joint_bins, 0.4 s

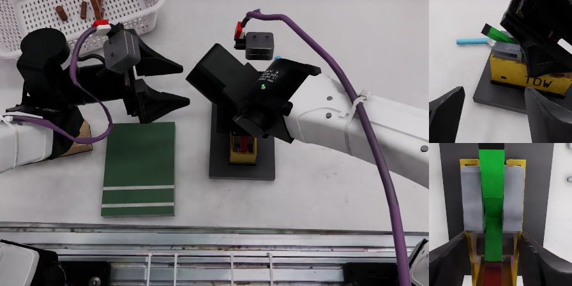R joints 52 102 75 -43 25 50, 275 -30 83, 54 -2 -84, -3 -100 0, 45. L joints -12 89 34 46 65 8, 308 82 152, 21 -97 -7, -98 -22 0, 60. Camera -3 17 690, 36 1 -93, 1 -100 -1

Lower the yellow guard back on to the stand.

128 127 127 130 128 128 219 128 128 128 128 128 128 182
